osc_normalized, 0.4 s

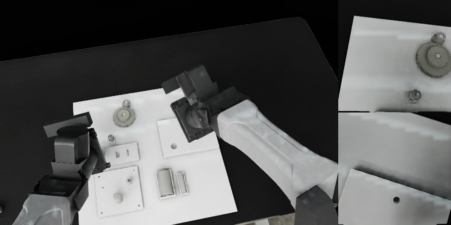R 421 -128 62, 40 12 -91, 28 -96 0, 27. L 421 118 48, 70 -13 -70, -2 -99 16, 7. Camera 145 -1 763, 44 -10 -89, -22 -98 0

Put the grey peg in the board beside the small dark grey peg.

[0.000, 0.000, 0.000, 0.000, 0.000, 0.000, 0.27, -0.006, -0.019, -0.008, 0.000, 0.000, 0.000, 1.00]
